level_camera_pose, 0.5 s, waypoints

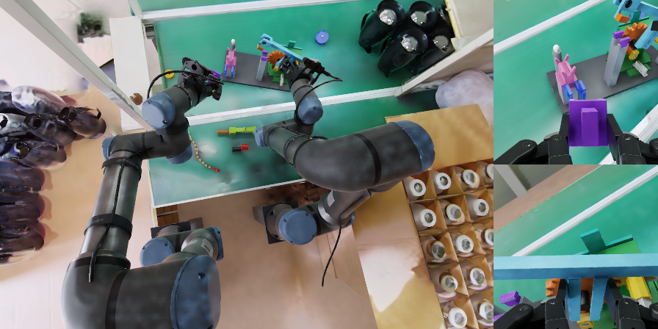R 241 818 545, -8 46 89, 90 42 -13, 37. L -54 733 405, 38 65 66, 87 0 -49, 34. Camera 994, 8 99 15, 100 -8 0
R560705386492546589590542487037 L486683351538565566587500451034

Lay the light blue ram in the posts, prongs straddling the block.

R559706386494547588592537486000 L486683351538565566587500451000
